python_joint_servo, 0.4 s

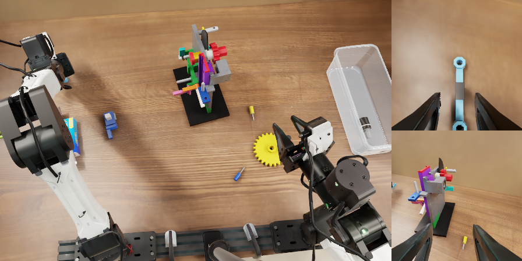R joints 20 8 18 -17 0 0, 216 -166 240, 93 35 -14, 35 -94 0, 43. L joints 18 128 85 -3 -2 -1, 540 437 51, 65 26 -72, 36 -93 -1, 37. Camera -41 47 891, 37 -2 -93, -8 -100 -1
right.servo_j([0.357, 0.137, 0.307, -0.302, -0.002, -0.009])
right.gripper.move(0.043)
left.servo_j([0.322, 2.229, 1.486, -0.050, -0.038, -0.023])
left.gripper.move(0.037)

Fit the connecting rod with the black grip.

right.servo_j([0.357, 0.137, 0.307, -0.302, -0.003, -0.009])
right.gripper.move(0.044)
left.servo_j([0.324, 2.273, 1.528, -0.027, -0.025, -0.034])
left.gripper.move(0.036)
